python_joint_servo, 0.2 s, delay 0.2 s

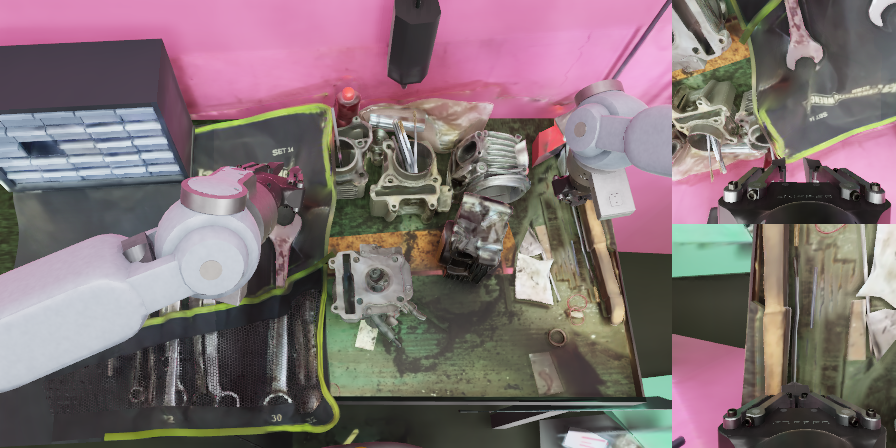R joints -128 -51 56 87 -33 34 -33, 501 -389 13, 10 -24 -97, -1 97 -24, 0. L joints -14 -37 50 -126 60 -29 64, 506 82 203, 65 -23 -72, 34 94 0, 20. Camera 114 51 918, 39 -3 -92, -9 -100 0
right.servo_j([-2.236, -0.896, 0.978, 1.524, -0.578, 0.586, -0.574])
right.gripper.move(0.000)
left.servo_j([-0.249, -0.642, 0.864, -2.192, 1.040, -0.506, 1.115])
left.gripper.move(0.020)

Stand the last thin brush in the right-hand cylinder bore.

right.servo_j([-2.162, -0.918, 0.934, 1.565, -0.530, 0.598, -0.575])
